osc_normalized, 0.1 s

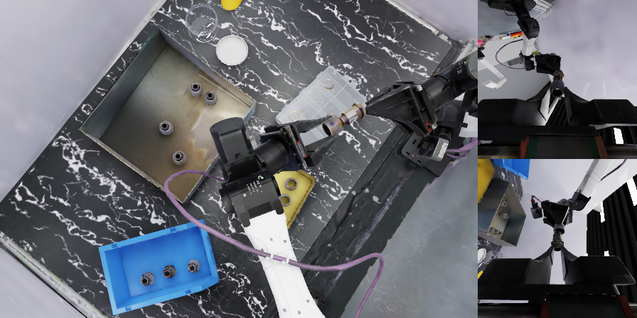R 190 -128 319, 38 93 1, -34 13 93, 18. L 237 -48 327, -32 -88 -36, 84 -43 31, 33. Camera 274 166 1027, 8 -11 -99, -80 -59 0

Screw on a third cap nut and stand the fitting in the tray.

[0.000, 0.000, 0.000, 0.000, 0.000, 0.000, 1.00, 0.000, 0.000, 0.000, 0.000, 0.000, 0.000, 1.00]
